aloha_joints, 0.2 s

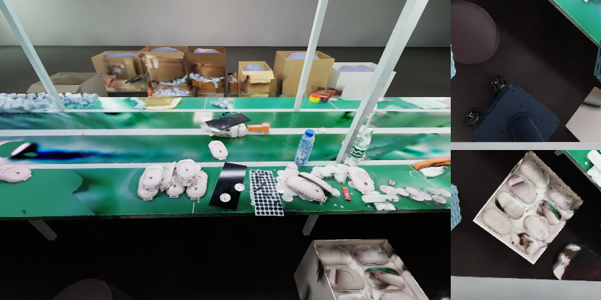R joints 54 3 -105 102 124 -19, 356 -492 472, 32 -2 -95, 62 -76 22, 84. L joints -57 1 -105 76 -127 118, 352 495 473, 32 -1 -95, 61 -76 22, 84. Torso joints 243. Base. Camera 107 0 736, 80 0 -61, 0 -100 1
[-1.003, 0.026, -1.832, 1.333, -2.212, 2.063, 1.00, 0.945, 0.049, -1.841, 1.774, 2.160, -0.336, 1.00, 0.243, 0.000, 0.000, 0.000]

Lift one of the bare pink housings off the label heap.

[-1.003, 0.026, -1.832, 1.333, -2.212, 2.064, 1.00, 0.945, 0.049, -1.841, 1.774, 2.160, -0.336, 1.00, 0.243, 0.010, 0.001, 0.000]
